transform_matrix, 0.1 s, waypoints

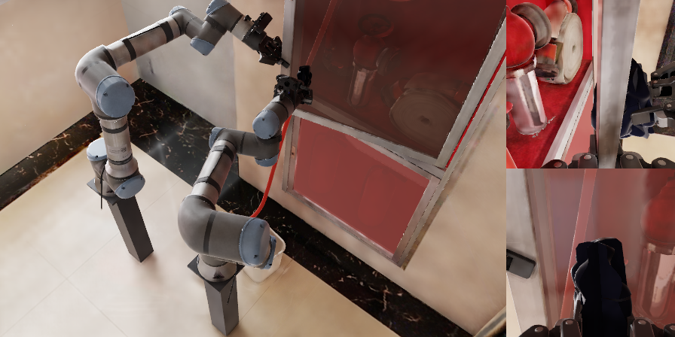R 519 -246 1113, 94 22 -26, 22 -97 0, 36. L 550 -154 1139, 20 -86 -47, -97 -23 -1, 15. Camera -538 -906 2253, 47 39 -79, 64 -77 0
right matrix: 0.257 0.225 0.940 0.519 0.058 -0.974 0.217 -0.246 0.965 -0.001 -0.264 1.113; gripper: 0.036
left matrix: 0.100 -0.974 0.204 0.550 -0.456 -0.227 -0.860 -0.154 0.884 -0.007 -0.467 1.139; gripper: 0.015

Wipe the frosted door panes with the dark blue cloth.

right matrix: 0.266 0.224 0.937 0.519 0.060 -0.975 0.216 -0.246 0.962 -0.001 -0.273 1.075; gripper: 0.000
left matrix: 0.108 -0.973 0.204 0.547 -0.457 -0.231 -0.859 -0.155 0.883 0.000 -0.469 1.138; gripper: 0.000
